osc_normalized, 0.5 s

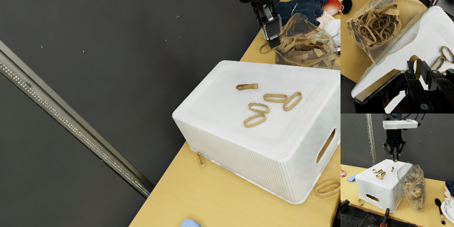R 517 -104 272, -3 -7 -100, -54 84 -4, 20. Camera 302 359 573, 69 -42 -59, -71 -53 -46

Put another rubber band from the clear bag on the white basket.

[0.288, 0.311, -0.100, 0.000, 0.000, 0.000, 1.00]
